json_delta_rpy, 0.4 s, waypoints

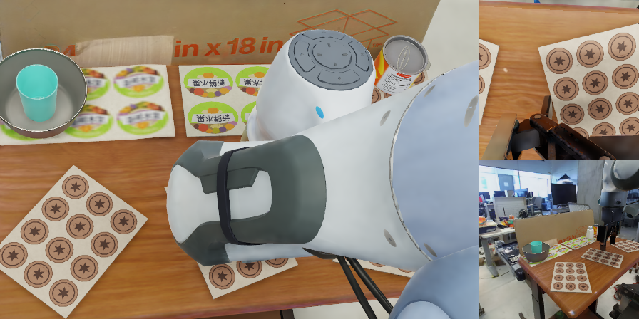R 472 3 47, -2 -1 -100, -15 99 0, 88. Camera 159 196 861, 43 -20 -88, -8 -98 19

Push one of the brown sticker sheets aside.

{"arm": {"position": {"x": 18.5, "y": 13.2, "z": -36.0}, "rotation": {"roll": 0.7, "pitch": -1.6, "yaw": 5.3}}}
